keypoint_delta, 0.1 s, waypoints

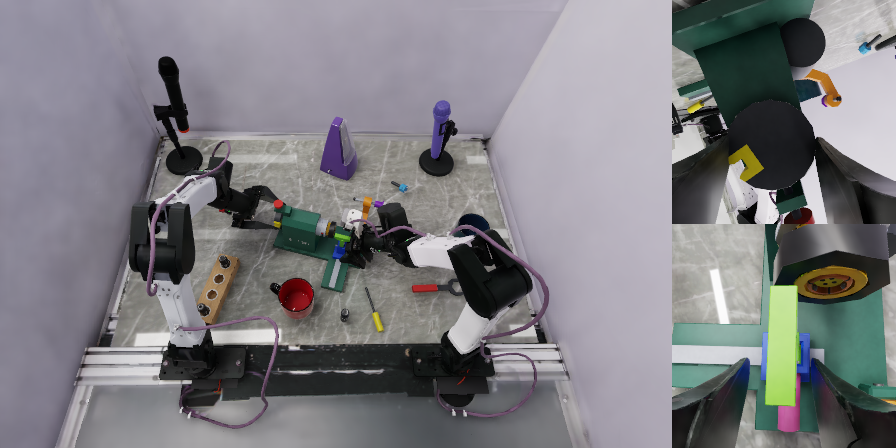R 56 924 458, -84 51 19, 23 2 97, 52. L -137 868 532, 71 70 7, 24 -33 91, 67. Camera 978, 3 86 51, 100 -3 0

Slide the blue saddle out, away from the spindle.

R499499506499498511501497501 L508497531481541428485477444
